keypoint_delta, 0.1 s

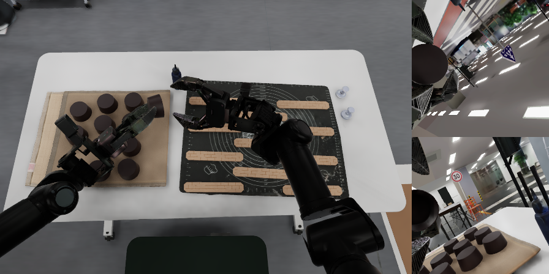R -84 671 380, -94 18 29, 2 87 -49, 84. L -122 666 356, 74 -19 64, 33 -74 -59, 58. Camera 854, 2 93 38, 100 -2 0

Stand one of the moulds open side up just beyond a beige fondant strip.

R498499499500504497501496501 L500498501495506506502490493
